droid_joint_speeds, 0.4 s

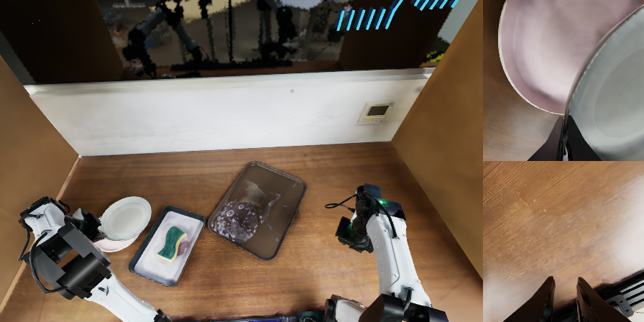R joints -19 71 59 -75 2 17, 194 -318 151, 5 -5 -100, -57 -82 1, 19. L joints 47 117 95 -71 18 2, 295 494 96, 18 -24 -95, 70 -65 30, 4. Camera -69 26 889, 65 -3 -76, -6 -100 -1

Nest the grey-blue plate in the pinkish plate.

[0.00, 0.00, 0.00, 0.00, 0.00, 0.00, 0.79, 0.10, 0.18, 0.24, -0.08, 0.00, 0.09, 1.00]
